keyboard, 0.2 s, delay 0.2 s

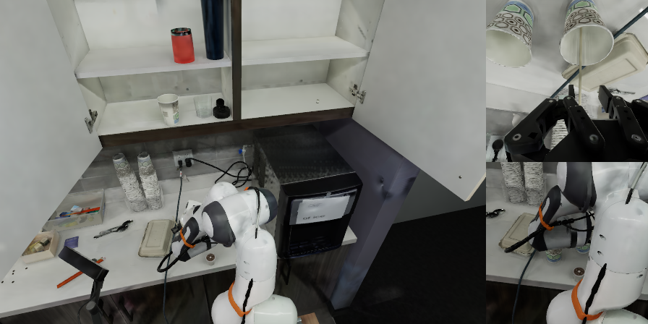R -300 1041 855, -42 78 48, -75 1 -66, 40. Camera 1235, 0 60 80, 100 0 0

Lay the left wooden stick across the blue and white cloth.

-
